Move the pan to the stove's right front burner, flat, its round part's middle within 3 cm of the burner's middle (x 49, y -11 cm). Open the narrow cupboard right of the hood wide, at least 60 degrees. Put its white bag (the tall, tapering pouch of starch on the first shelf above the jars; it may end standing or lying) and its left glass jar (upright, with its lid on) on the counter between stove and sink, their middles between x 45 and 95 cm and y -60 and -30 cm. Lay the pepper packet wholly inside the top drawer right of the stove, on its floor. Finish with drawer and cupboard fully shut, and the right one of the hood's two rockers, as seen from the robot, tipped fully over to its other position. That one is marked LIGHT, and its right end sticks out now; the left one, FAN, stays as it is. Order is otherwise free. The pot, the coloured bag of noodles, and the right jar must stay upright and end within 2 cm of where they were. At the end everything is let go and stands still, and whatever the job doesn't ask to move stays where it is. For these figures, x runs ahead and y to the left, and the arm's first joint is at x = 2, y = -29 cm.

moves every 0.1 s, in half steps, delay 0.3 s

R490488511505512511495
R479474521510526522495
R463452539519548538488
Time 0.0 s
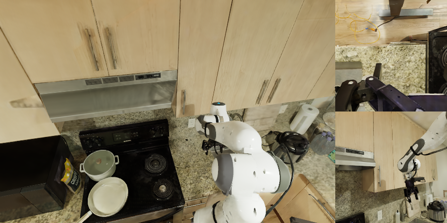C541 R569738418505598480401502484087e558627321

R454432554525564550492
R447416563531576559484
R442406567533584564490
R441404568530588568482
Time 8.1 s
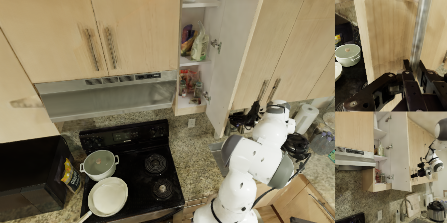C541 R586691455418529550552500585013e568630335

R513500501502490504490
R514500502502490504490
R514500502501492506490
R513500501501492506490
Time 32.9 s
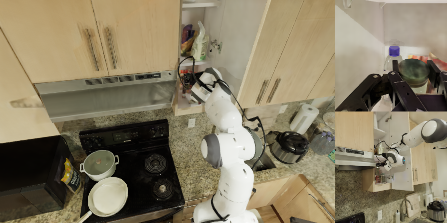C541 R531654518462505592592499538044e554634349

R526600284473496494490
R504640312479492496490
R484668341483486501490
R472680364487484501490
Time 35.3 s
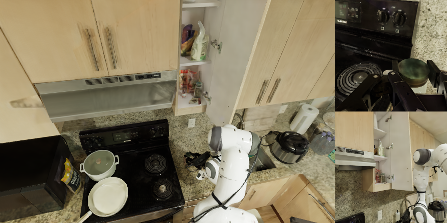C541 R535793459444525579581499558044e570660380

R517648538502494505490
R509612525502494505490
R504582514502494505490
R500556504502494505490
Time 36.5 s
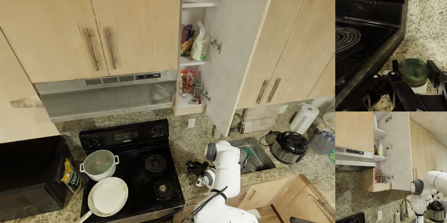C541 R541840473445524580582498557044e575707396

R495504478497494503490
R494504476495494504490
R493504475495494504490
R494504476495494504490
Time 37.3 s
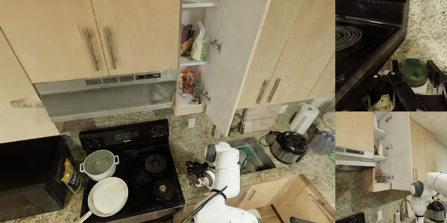C541 R541841473443522579581498559044e575710396

R500502489
R499502494
R500502496
R500502496
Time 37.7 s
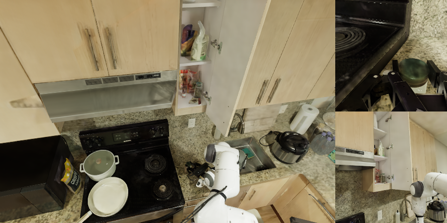C541 R540841471442522578580500560044e575710396

R500502496
R502502495497500499518
R502502495497500499518
R503502492497500499518
R504500494499502498512
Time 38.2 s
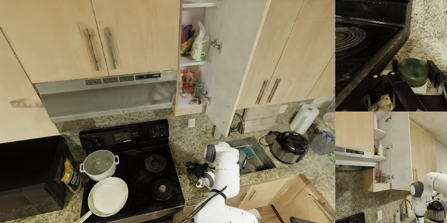C541 R540841471442522578580500560044e575710396

R518488481
R533476466501500497500
R524450441492490488500
R510422425484480479500
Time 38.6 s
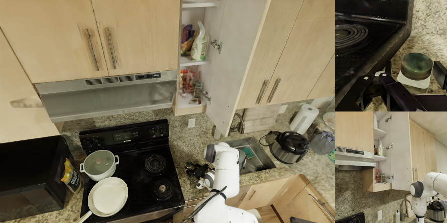C541 R540843468441524577580501560062e575709396

R470390413473464464500
R433370403465448450500
R390366400472430447500
R363370399480416450500
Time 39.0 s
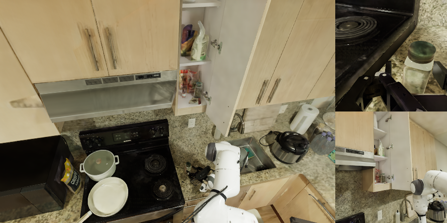C541 R543842458438532571576502565062e574702395

R348392401496404458500
R348416406507398466500
R353438410516394473500
R358450417520392476500
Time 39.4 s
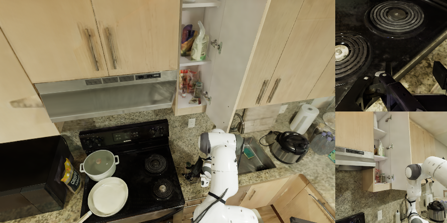C541 R527827443427556539546498589062e561677391

R360460422523392479500
R359464429528390479500
R359470438531390482500
R360474442534392483500
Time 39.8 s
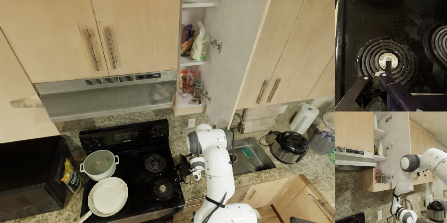C541 R503818427424565498489491599062e544666385

R361480444537392484500
R362484446537392485500
R360486447541392488500
R358488447541392493500
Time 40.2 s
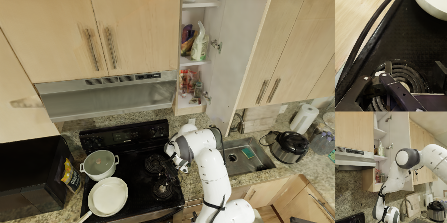C541 R483815412443575466435484574062e530663379

R354490449541392495500
R353490450542392496500
R348494450544392500500
R346500449543392503500
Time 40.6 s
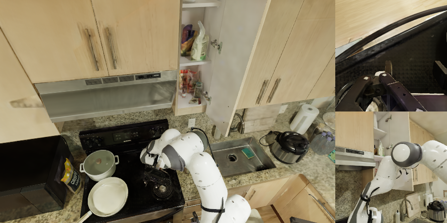C541 R464814400474585455404482522062e515663370

R342508446544392505500
R339514443544390505500
R334520438543390509493
R330522434542390510493
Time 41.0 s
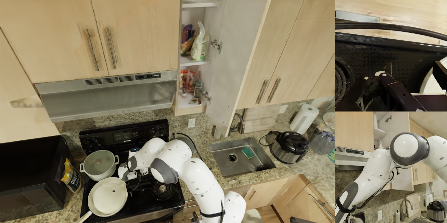C541 R443813389500594466408487463062e502663358

R330524429541390512489
R330524429539392513495
R342524437534402513492
R355522446531412510500
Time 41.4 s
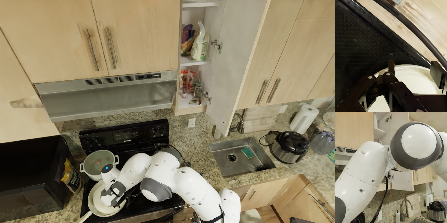C541 R421814375511599492442500419054e491668344

R384516466524430509500
R406512481517446508500
R434508499510464507500
R454504510504478505500
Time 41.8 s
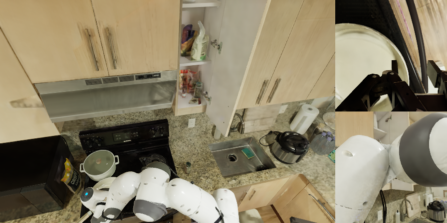C541 R401817363506599514484515402046e483675331

R466500513502486504500
R472498510500488504500
R474498505500490504500
R475498503500490504500
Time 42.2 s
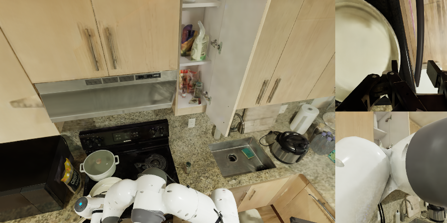C541 R395819360502598520498520402046e480679328

R479500503499492503500
R486502502
R492502501
R496502502
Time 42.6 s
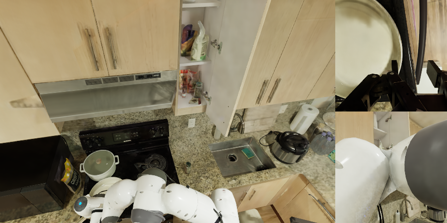C541 R392818361501598521501521402046e480680328

hold
hold
R500500496
R502500495
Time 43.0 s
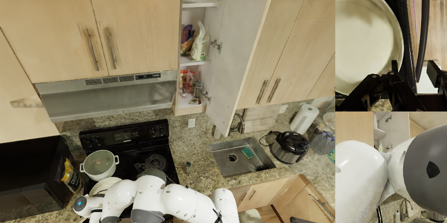C541 R391819362500598521503521402046e480681328

R502500495
hold
hold
hold
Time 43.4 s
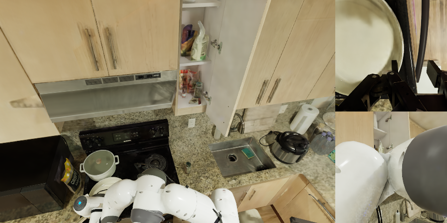C541 R391819362500598521503521402046e480681328

hold
R504522505504500500500
R506546508509500500500
R507576516516502502500
R506596524521502502500
R501596526521502502500
R492588526519502503500
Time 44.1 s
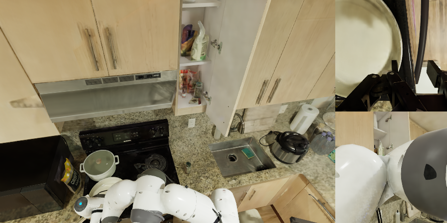C541 R392822362500598521504521402046e479683328

R486574528514504502500
R483566532511504504500
R481554531508502503500
R482548528508502503500
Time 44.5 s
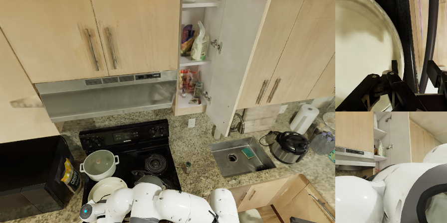C541 R394836364500596527504527404046e476693326

R483532521506502504500
R485518515506502504500
R487506510505502502500
R489500509505502502500
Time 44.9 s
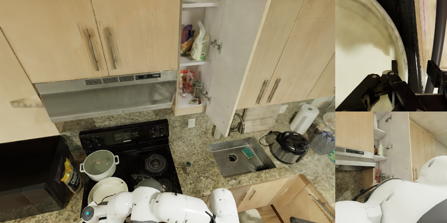C541 R394844367500596528504528404046e475701327

R491498509505504502500
R493498510505504502500
R497500508504504500460
R500502504504502500460
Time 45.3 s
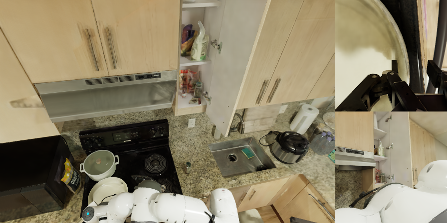C541 R393846367499596528504529404046e475704327

R501502502504500498460
R502502499502500499466
R502500499502500499476
R501500497500500500486
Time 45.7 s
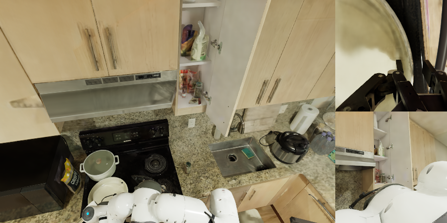C541 R392846369499595530502530405029e475704327

R504502494499502498491
R504502494497502499491
R505502496497502499491
R505502496
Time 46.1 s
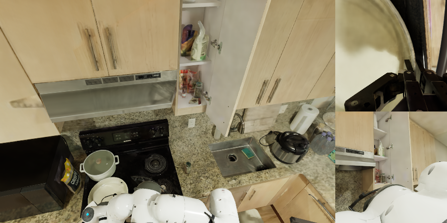C541 R392846369499595531503531405009e475705327

R505502496
R505502496
R505502496
R505502496
R505502496
R503502497
R503486497
R504468498
R511452500
R516438502
R540430511503500501491
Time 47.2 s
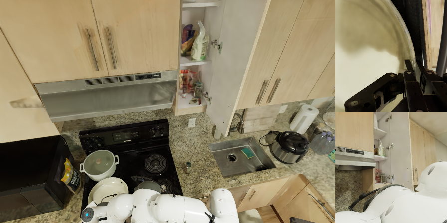C541 R392846369499595531502531405009e475704327

R559428520
R585426534508502503491
R604424546511504504491
R618426559512512503491
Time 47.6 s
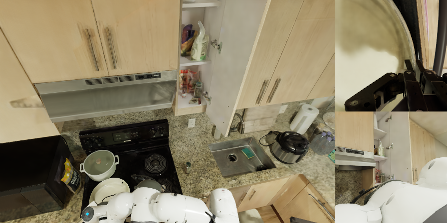C541 R395844367501596530502529404009e475701327

R625428564511518504491
R625428569510524507491
R623430570510528507491
R621432571510530507491
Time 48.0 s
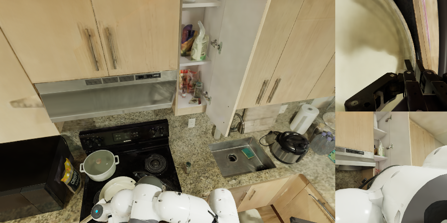C541 R411843371505595530496530405009e476692326

R618432568508530507491
R613434568506530508491
R613436566506532508491
R613436568504534509491
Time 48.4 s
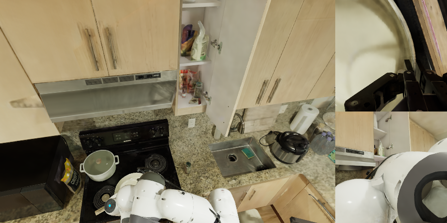C541 R432842379511594531481533407010e478686327

R612438570504534509491
R605440567504532509491
R595440565506528508491
R573446555506522508491
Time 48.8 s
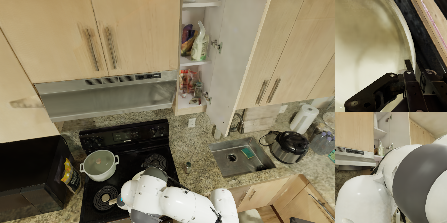C541 R452841386517594529465534413010e480682330

R554452546506518508491
R530466537505510511491
R512476532505504511491
R500486530505500511491
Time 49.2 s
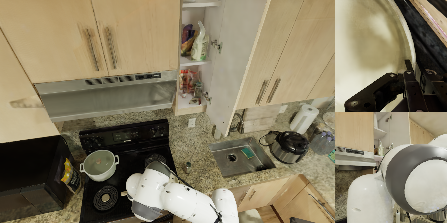C541 R469841393522594527452534419010e482680335

R493498529504500509491
R489504529502498510491
R483508532502498510491
R481510535502498510491
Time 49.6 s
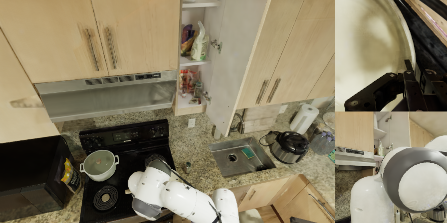C541 R474842394522594526449534421010e482680338

R480514533502498510491
R482510532502496510491
R483508530501496508491
R483508530503496507491
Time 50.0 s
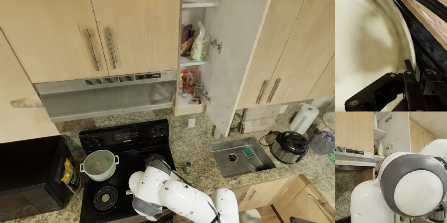C541 R474845393521595524447532421009e482683339

R483508530503494507491
R483508530503494507491
R483508530503494507491
R483508530503494507491
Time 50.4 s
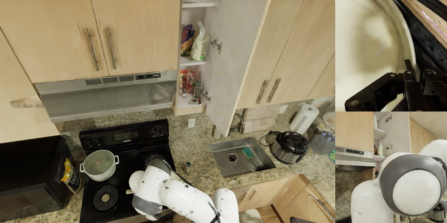C541 R474845394521595524447531422009e482683340

R483508530503494507491
R483508530503494507527
R483506530503494507527
R483504530503494507527
R483500525503494507517
R482468514502494505508
R479438503502494504500
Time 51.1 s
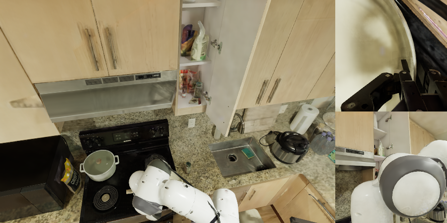C541 R474846394520595524446531422024e482683340

R480400494502502504500
R486368484502510504500
R528378494501542502500
R563400505501574502500
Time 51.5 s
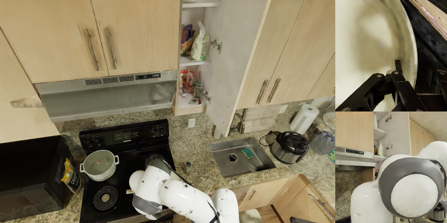C541 R472845395518595525446531422037e482682341

R593430517500598504500
R606454527501610506500
R611466532499616507500
R605472530500618509500
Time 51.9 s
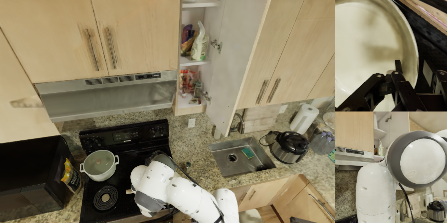C541 R474833395522595521429530437037e487672340

R597474527500618509500
R591474523499620507500
R585476514496620506500
R580480512496620506500
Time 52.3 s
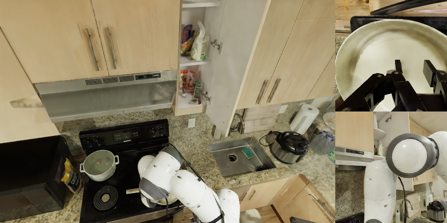C541 R491831401528596507405528489037e493668349

R573484511495620504500
R569488513495620504500
R567492512495620502500
R565494513495620502500
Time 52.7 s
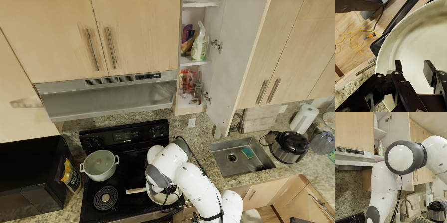C541 R506831404525596489416527547037e500667359

R564496515494620501500
R565500517492620501500
R563504518489620500500
R562508521487620501500
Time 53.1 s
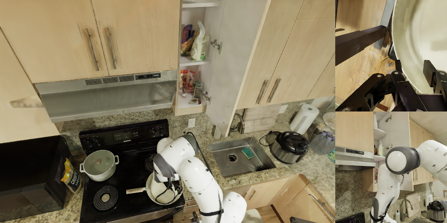C541 R518832405513596474460529587037e508667368

R558512522485618500500
R555514526483618501500
R554514528481618502500
R554516528481618502500
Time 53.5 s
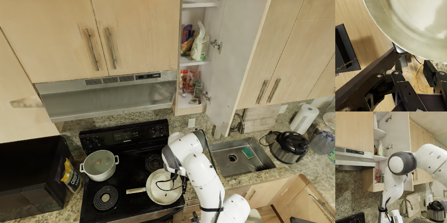C541 R528833406494594467518534592037e518668376

R558516531479618503500
R560516532479618503500
R564518535476618506500
R565518537475618509500
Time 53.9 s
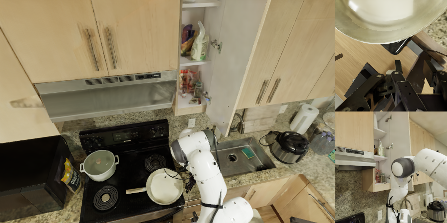C541 R537836408472591468567542561037e529671384

R569522541475616513500
R571524545474616516500
R572528549473614519500
R573530551474614520500
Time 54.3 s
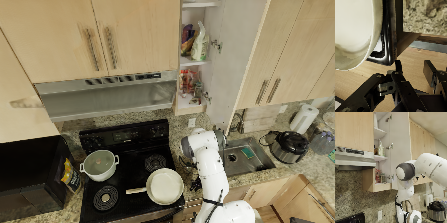C541 R546839411453586480587549505037e541676390

R575532550475614522500
R574534548475614522500
R569562533479600521500
R563588518481586517500
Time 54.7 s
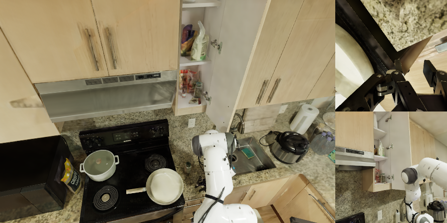C541 R556844417439579502568553449037e556682394

R545616497490556511500
R532634483497532508500
R520640480512514508500
R517640484528506505500
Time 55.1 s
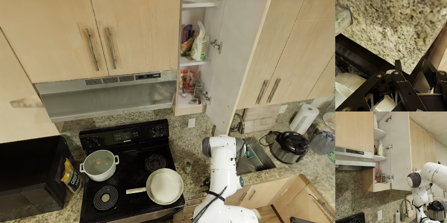C541 R565852420438574526527551418037e569691395

R518624492549502507500
R521606497562502507500
R522602499556502503500
R500500500500500500500
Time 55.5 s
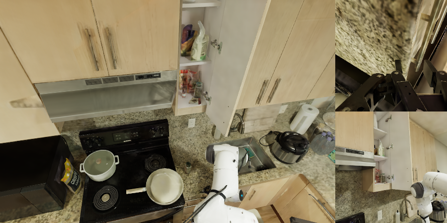C541 R565870417436568536514557419037e577709395

R500500500500500500500
R501498497495498498500
R503498497496498495500
R513500494495498494500
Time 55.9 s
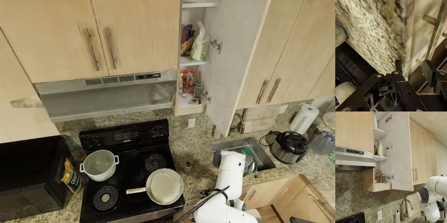C541 R565871417432555549505570429037e586717392

R516500493495498494500
R516500493495498494500
R516500493495498494500
R516500493495498494500
